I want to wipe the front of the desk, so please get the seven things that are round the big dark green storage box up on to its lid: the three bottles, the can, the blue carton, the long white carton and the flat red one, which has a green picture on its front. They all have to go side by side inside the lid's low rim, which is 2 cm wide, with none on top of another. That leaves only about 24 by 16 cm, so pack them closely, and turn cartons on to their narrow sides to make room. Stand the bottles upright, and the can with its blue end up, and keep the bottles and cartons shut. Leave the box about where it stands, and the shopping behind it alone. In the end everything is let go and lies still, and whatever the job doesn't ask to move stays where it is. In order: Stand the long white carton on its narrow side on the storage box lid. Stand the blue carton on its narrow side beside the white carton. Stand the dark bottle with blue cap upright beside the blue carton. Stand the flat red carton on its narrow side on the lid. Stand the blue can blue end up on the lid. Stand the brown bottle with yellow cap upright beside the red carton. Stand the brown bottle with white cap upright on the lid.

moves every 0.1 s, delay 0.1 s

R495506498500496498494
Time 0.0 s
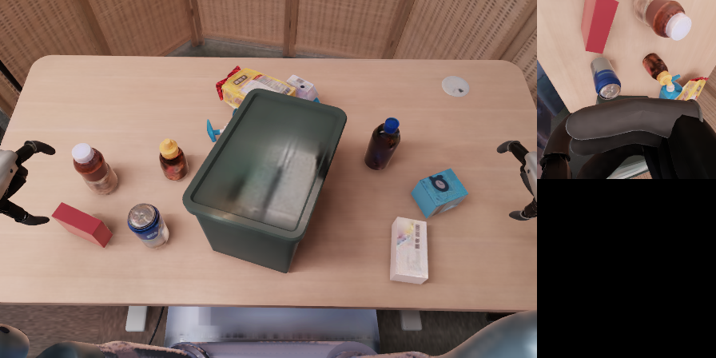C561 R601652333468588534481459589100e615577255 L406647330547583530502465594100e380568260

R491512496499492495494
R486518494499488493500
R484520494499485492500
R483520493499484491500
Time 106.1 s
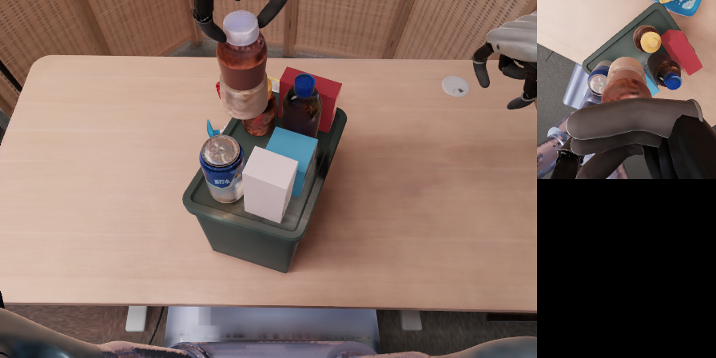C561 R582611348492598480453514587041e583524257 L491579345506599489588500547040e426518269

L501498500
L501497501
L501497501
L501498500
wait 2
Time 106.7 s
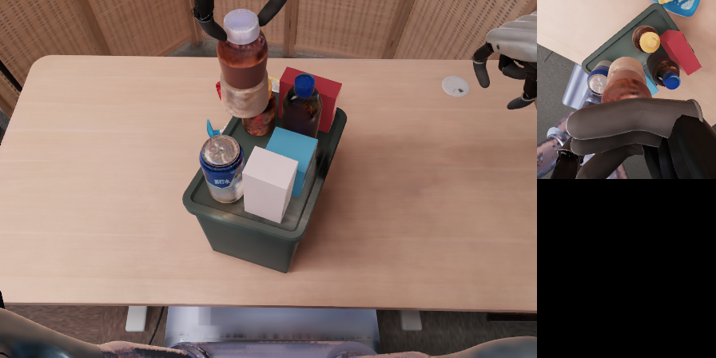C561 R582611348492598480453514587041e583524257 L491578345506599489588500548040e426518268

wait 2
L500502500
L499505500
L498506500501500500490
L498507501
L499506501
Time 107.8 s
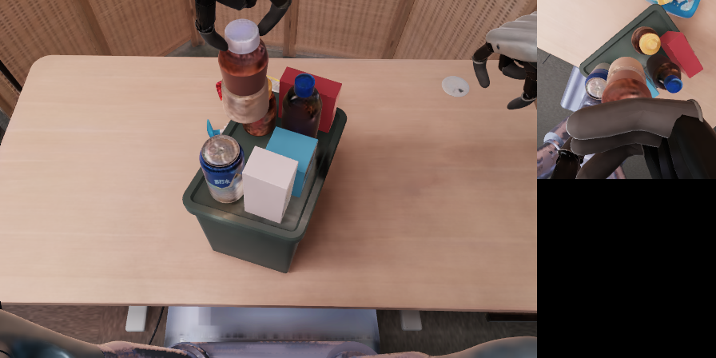C561 R582611348492598480453514587041e583524257 L491582345506599491588499547040e425518269

L499506500
L499506500
L500507500
L500508499
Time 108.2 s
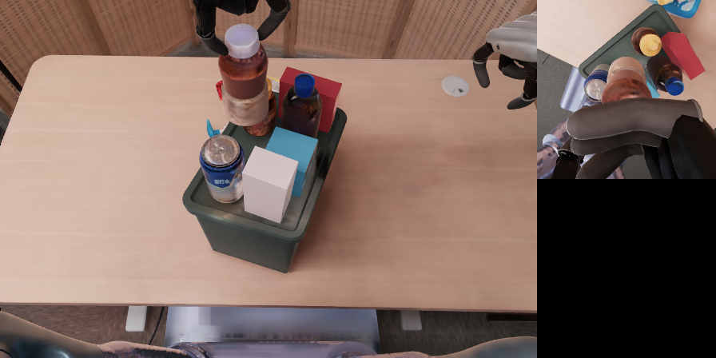C561 R582611348492598480453514587041e583524257 L491584345506599491588499547040e425518269

L499508500
L499508500
L499508500
L500505499
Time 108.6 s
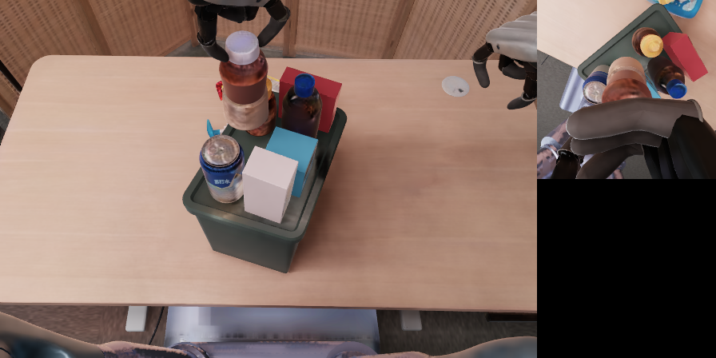C561 R582611348492598480453514587041e583524257 L491587345506599491588499547040e424519270

L499506500
L500507500
L499508499
L499508499
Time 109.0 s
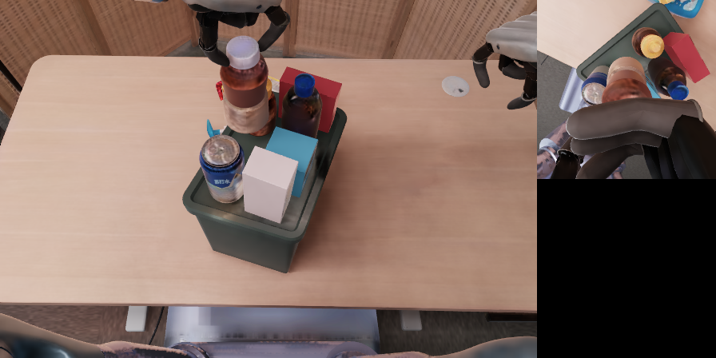C561 R582611348492598480453514587041e583524257 L491589345506599491588499547040e424519271

L499508500
L500508500
L500506499
L500506499
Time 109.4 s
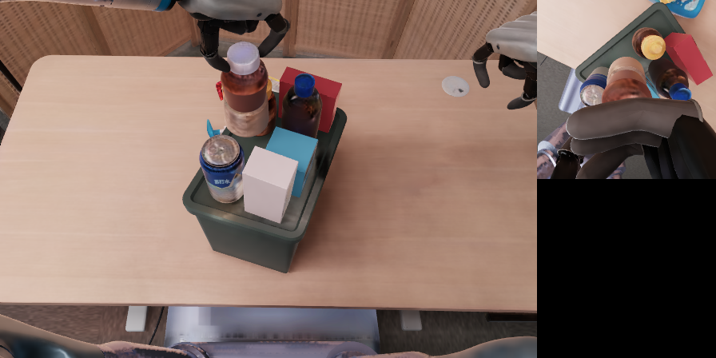C561 R582611348492598480453514587041e583524257 L491591345506599491588499547040e424519272

L499507500
L499508499
L499508499
L500508499
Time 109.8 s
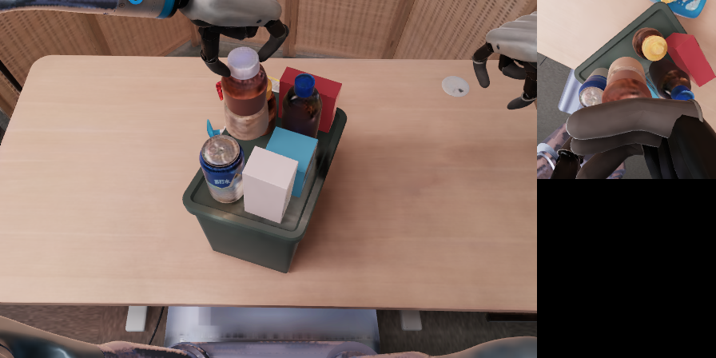C561 R582611348492598480453514587041e583524257 L491593345506599491588499547040e424520273

L500508499
L500506499
L500506499
L499507500
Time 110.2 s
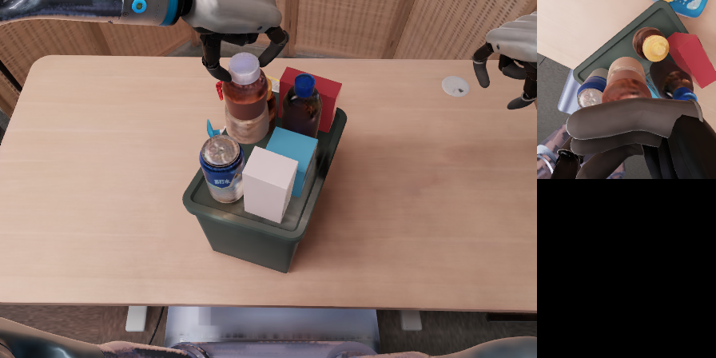C561 R582611348492598480453514587041e583524257 L491595345506599491588499547040e424520274

L499508499
L500508499
L500508499
L500508499
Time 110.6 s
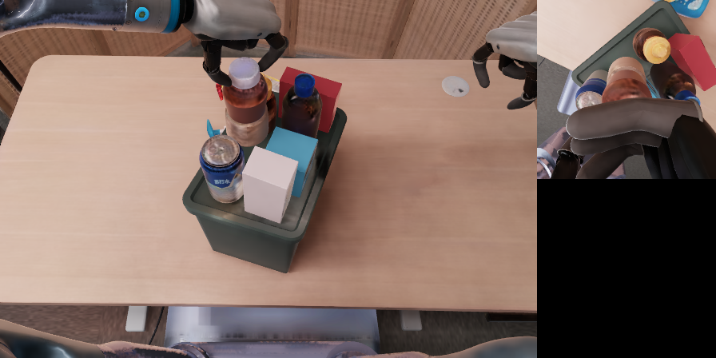C561 R582611348492598480453514587041e583524257 L491598345506599491588499547040e423520275

L500506499
L500506498
L500507499
L500508499
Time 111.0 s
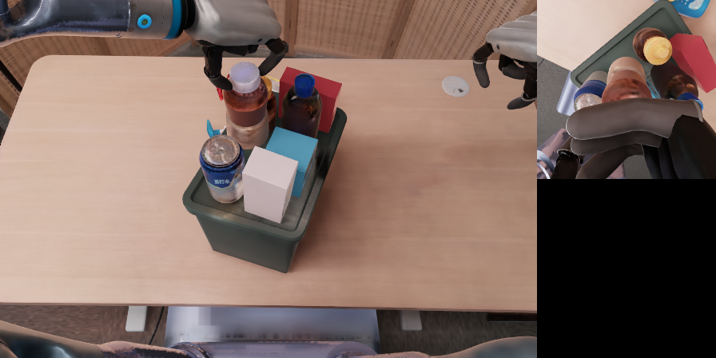C561 R582611348492598480453514587041e583524257 L491600345506599491588499547040e423521276

L500508499
L500508498
L500508498
L500506499
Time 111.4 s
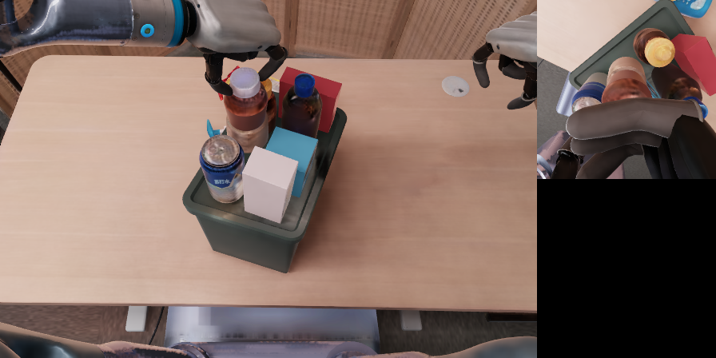C561 R582611348492598480453514587041e583524257 L491602345506599491588499548040e423522277

L500506499
L500507499
L500508498
L500508498
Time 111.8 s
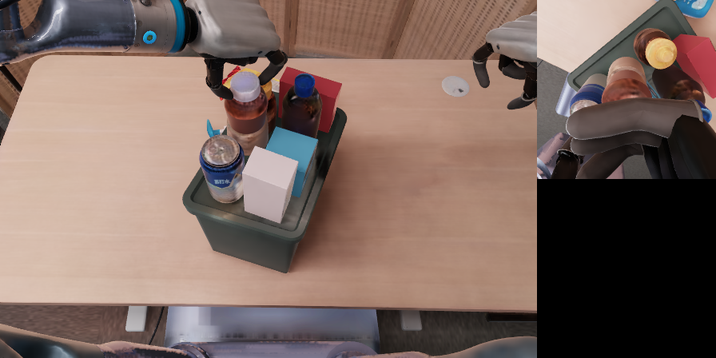C561 R582611348492598480453514587041e583524257 L490604345506599491588499548040e423522278

L500508499
L500508499
L500505498
L501505498
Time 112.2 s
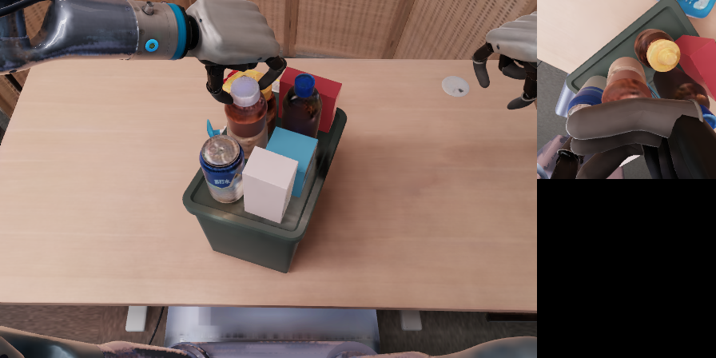C561 R582611348492598480453514587041e583524257 L490607345506599491588499548040e422523280

L501506499
L500508498
L500508498
L500508498
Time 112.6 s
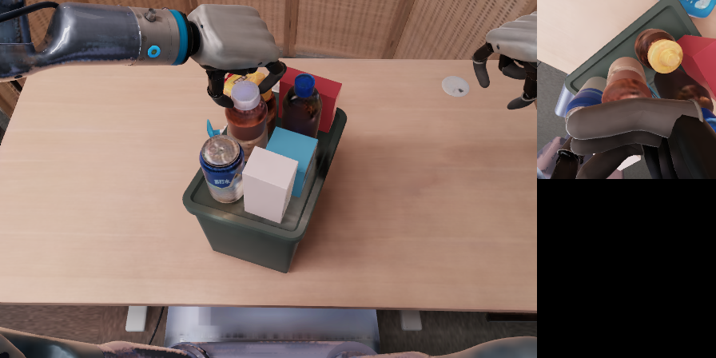C561 R582611348492598480453514587041e583524257 L490609345506599491588499548040e422524281

L501508499
L501505498
L501505498
L500506499
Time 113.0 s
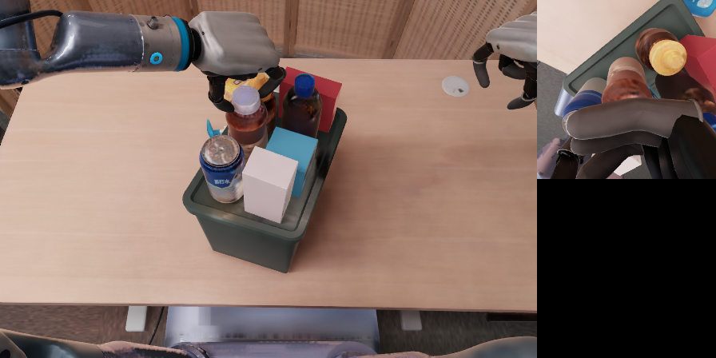C561 R582611348492598480453514587041e583524257 L490611345506599491588499548040e422525282

L500508499
L501505498
L501504498
L501505498
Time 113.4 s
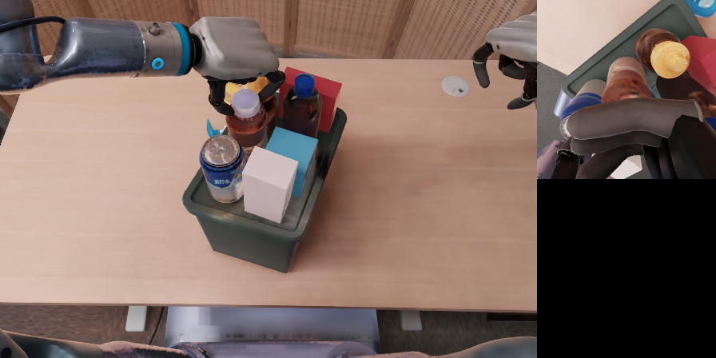C561 R582611348492598480453514587041e583524257 L490613345506599491588499548040e421526284

L501506498
L501506498
L501504498
L501502498
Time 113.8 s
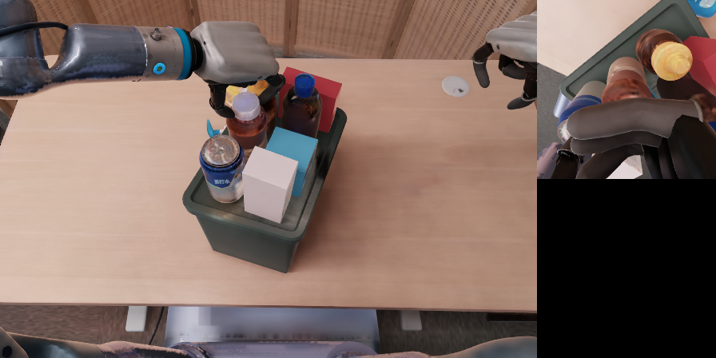C561 R582611348492598480453514587041e583524257 L490614345506599491588499548040e421526285

L501501498
L501501498
L501501498
L501501498
L500501499
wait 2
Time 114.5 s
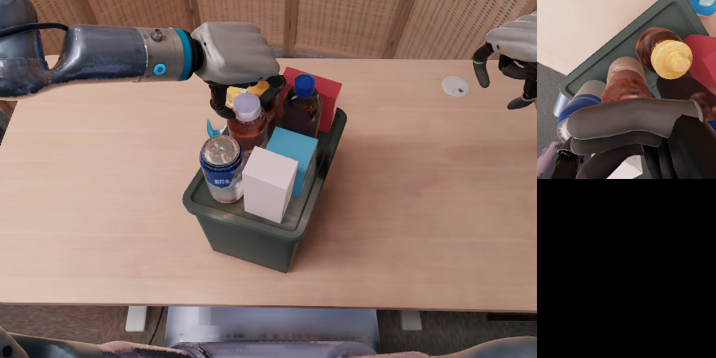C561 R582611348492598480453514587041e583524257 L491615345506599491588499547040e421527285

L500501500499500500521
L500501500499500500521
L500501499500501501516
L500500500500500501505
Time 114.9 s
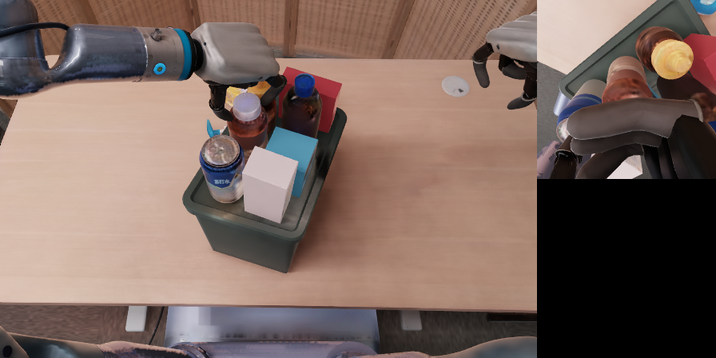C561 R582611348492598480453514587041e583524257 L491615345506599490588499547048e421527285

hold
hold
hold
hold
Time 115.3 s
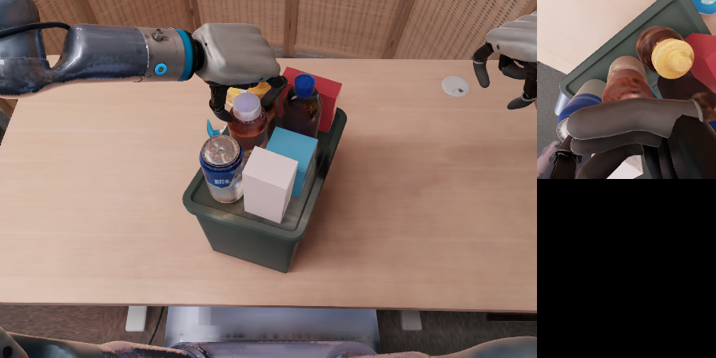C561 R582611348492598480453514587041e583524257 L491615345506599490588500547049e421526285

hold
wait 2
L500492500
L500483500
L499480501502501500540
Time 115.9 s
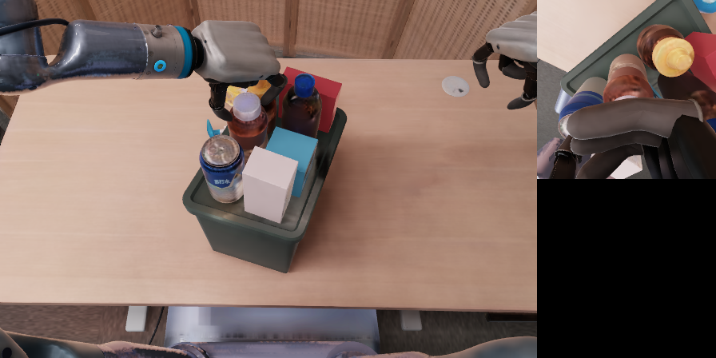C561 R582611348492598480453514587041e583524257 L491613344506599488588500548049e422526284

L499481501502501500540
L499488500501500500528
L499494501502501500514
L486493501501499499507
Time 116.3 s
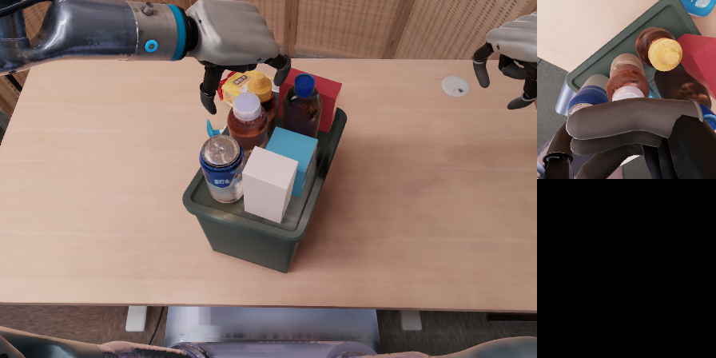C561 R582611348492598480453514587041e583524257 L490607345506599490588499548092e422523279

L473488502501496499500
L464488505502495499500
L464491503502496499500
L463493503501495498500
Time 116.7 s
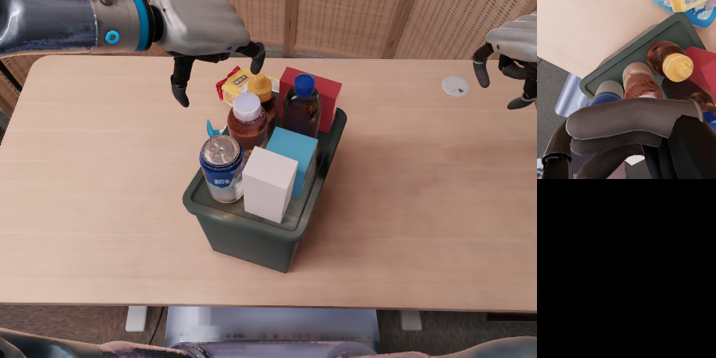C561 R582611348492598480453514587041e583524257 L480603346508599492586497552094e418522274

L478495502501497499500
L477499502500496500500
L470500501500495500500
L461501503500493500500
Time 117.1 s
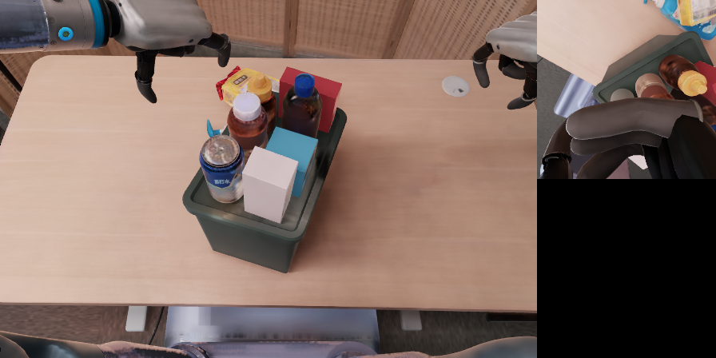C561 R582611348492598480453514587041e583524257 L469601347509599494583496556094e415522270

L477500501500496500500
L478503501499495501500
L471506500498494501500
L462508501497492502500
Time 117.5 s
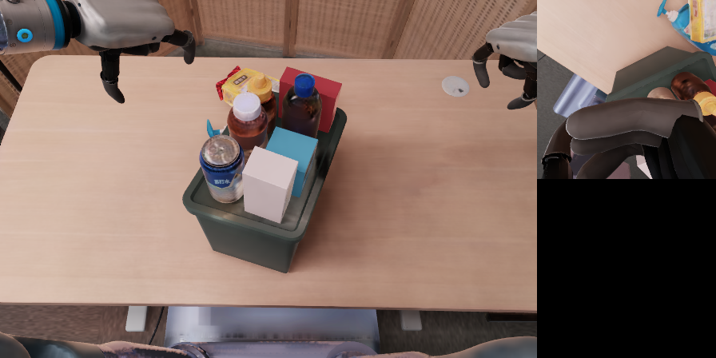C561 R582611348492598480453514587041e583524257 L457602348509599494578497562094e413522267

L478505500498495502500
L479505500499496502500
L471508500498494502500
L462510500497492503500
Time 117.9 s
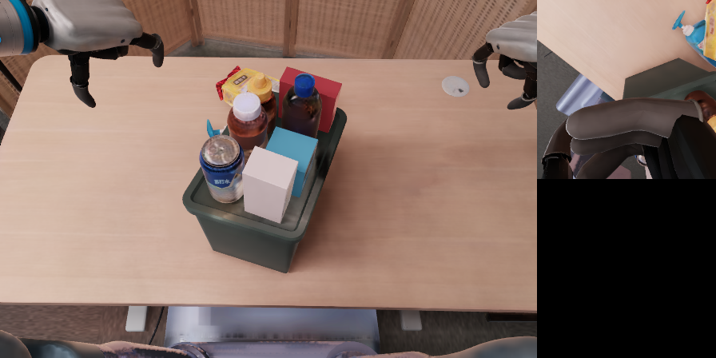C561 R582611348492598480453514587041e583524257 L446604348507599492573501569094e412523266

L478506499498496502500
L479505499498497502500
L472507499497495503500
L466510500497494504500
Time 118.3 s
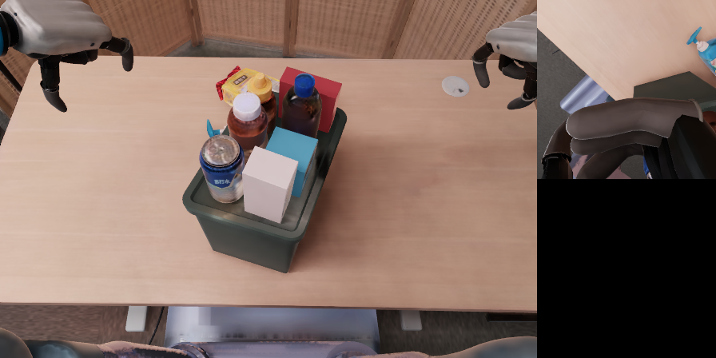C561 R582611348492598480453514587041e583524257 L435607349504599489567506574094e412523266

L478507499498496502500
L483505498498497501500
L483504499498498501500
L483504499498498502500
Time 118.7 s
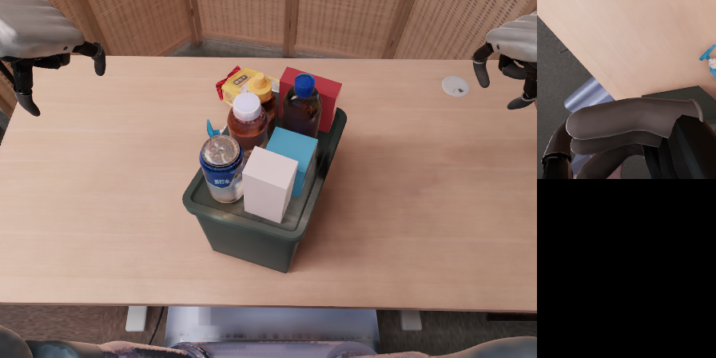C561 R582611348492598480453514587041e583524257 L425609349501599487563510577094e411523266

L487504499
L490503499499499501500
L492503499
L493503499499498500500
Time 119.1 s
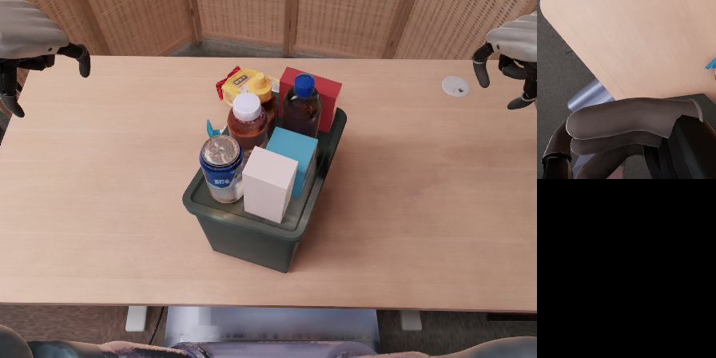C561 R582611348492598480453514587041e583524257 L420610349500599485561512578094e411524267

L493503499
L494502499
L494502500499499501500
L495502500
